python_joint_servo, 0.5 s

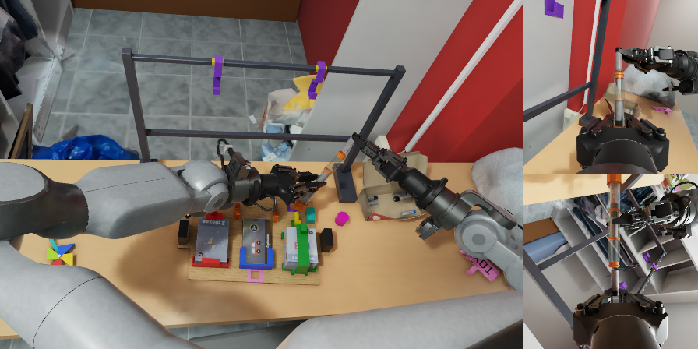R joints 94 -30 -151 123 -97 -3 12, 473 -135 269, 77 64 6, -57 63 53, 13. L joints 153 45 -88 -101 -84 -13 19, 440 -74 163, 17 -95 -26, -95 -23 21, 21. Camera 15 232 873, 53 -20 -83, -16 -98 14
right.servo_j([1.638, -0.528, -2.638, 2.144, -1.690, -0.044, 0.213])
right.gripper.move(0.013)
left.servo_j([2.672, 0.781, -1.530, -1.769, -1.464, -0.226, 0.334])
left.gripper.move(0.021)

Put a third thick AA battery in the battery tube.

right.servo_j([1.640, -0.601, -2.647, 2.137, -1.753, -0.011, 0.220])
right.gripper.move(0.000)
left.servo_j([2.673, 0.781, -1.530, -1.767, -1.463, -0.230, 0.335])
left.gripper.move(0.008)
